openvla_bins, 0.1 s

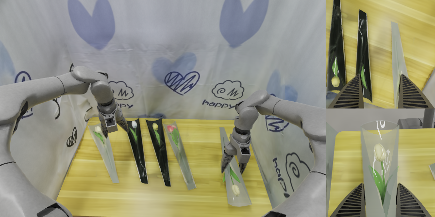R 330 300 929, 0 86 51, -100 -3 6, 80. L -232 123 966, 0 63 78, -95 23 -19, 94. Camera 937, -1 -72 -70

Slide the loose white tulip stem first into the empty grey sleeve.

128 131 131 129 128 128 158 128 128 128 128 128 128 201
